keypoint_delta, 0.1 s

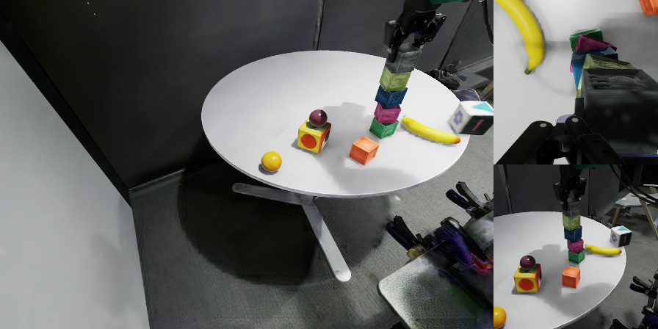R 395 294 655, 0 100 0, -99 0 -15, 54. Camera 540, -6 71 70, 100 9 0

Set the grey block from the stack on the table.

R501498499460500494540500506
